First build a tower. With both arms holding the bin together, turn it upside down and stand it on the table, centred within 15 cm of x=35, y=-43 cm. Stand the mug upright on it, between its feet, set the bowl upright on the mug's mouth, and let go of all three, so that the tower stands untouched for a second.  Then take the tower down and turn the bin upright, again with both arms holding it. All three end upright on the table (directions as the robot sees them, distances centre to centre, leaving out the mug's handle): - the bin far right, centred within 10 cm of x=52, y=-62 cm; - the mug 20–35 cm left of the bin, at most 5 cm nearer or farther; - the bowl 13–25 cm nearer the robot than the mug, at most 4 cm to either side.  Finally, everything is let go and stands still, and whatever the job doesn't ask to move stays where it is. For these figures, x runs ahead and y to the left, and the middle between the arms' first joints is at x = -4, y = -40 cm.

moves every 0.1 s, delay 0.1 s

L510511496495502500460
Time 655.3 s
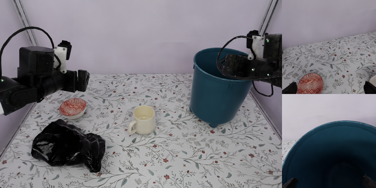C540 R579590399484539591598520508094 L442592390516538591598506481095

L520522491489504499460
L519521492489504499467
L525524490487505499491
L528521489487505498494
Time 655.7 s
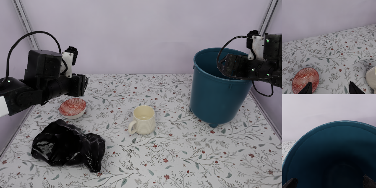C540 R579590399484539591598520508094 L445599388517546587597506478050

L535520488486507498500
L540519488486508498500
L541518489487508498500
L542518489487508498500
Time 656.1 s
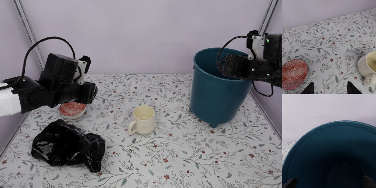C540 R579590399484539591598520508094 L454607385522558578596504471047

L532510492491506498500
L531511492492507499500
L532512490493509499500
L540515489492511500500
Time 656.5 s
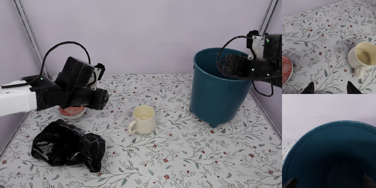C540 R579590399484539591598520508094 L464614383526566570593502464047

L533511491494509499500
L528514489495510499500
L524517485496511499500
L525521483496513500500
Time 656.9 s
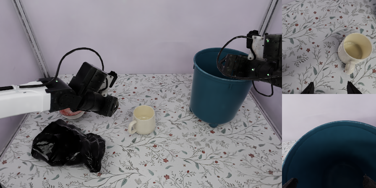C540 R579590399484539591598520508094 L472620380531572563590501456047

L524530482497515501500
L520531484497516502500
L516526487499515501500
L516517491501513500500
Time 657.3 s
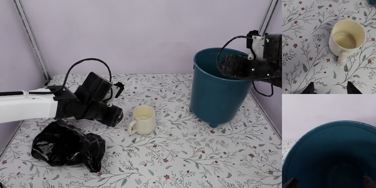C540 R579590399484539591598520508094 L476629374535576555584500446047

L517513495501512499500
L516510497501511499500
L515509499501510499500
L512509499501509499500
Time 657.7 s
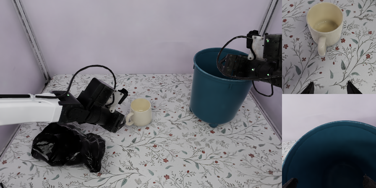C540 R579590399484539591598520508094 L478634373539576551579500439047

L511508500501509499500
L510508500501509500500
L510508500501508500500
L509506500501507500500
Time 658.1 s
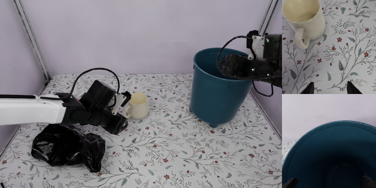C540 R579590399484539591598520508094 L480637372542577549576500434047

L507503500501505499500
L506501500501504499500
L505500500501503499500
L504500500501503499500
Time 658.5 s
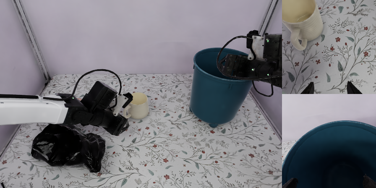C540 R579590399484539591598520508094 L481638373543577548574501433047

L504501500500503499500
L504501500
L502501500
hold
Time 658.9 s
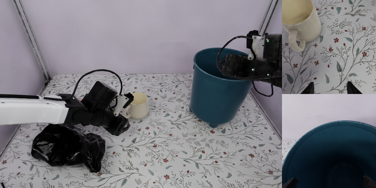C540 R579590399484539591598520508094 L482638372544576547572501431047

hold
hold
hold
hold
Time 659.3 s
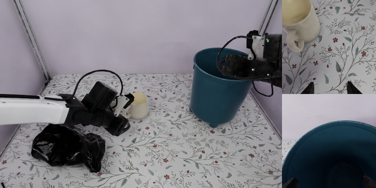C540 R579590399484539591598520508094 L482638372545577546572500430047

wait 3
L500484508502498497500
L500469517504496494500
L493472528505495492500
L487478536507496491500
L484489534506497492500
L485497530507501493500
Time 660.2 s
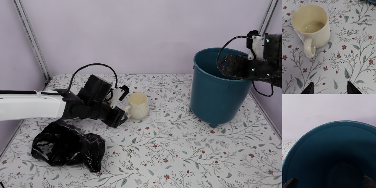C540 R579590399484539591598520508094 L478634381545573552576499435047

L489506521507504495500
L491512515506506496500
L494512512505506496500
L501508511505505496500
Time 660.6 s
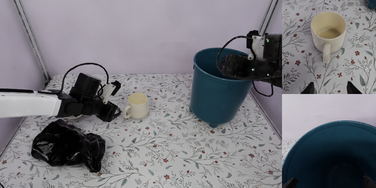C540 R579590399484539591598520508094 L472636388548568555576499435047

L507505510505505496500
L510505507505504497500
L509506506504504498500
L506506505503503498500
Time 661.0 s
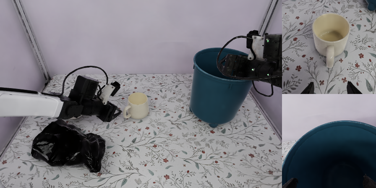C540 R579590399484539591598520508094 L473638392552564556574499433047

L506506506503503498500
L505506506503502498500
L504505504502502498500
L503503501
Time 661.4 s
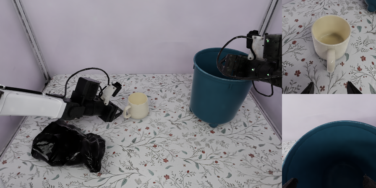C540 R579590399484539591598520508094 L474640394554562557573500432047

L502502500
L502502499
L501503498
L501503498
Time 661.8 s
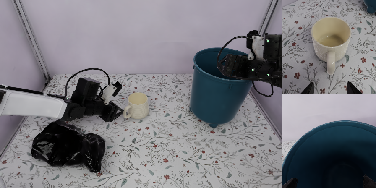C540 R579590399484539591598520508094 L474640394555561558573500431047

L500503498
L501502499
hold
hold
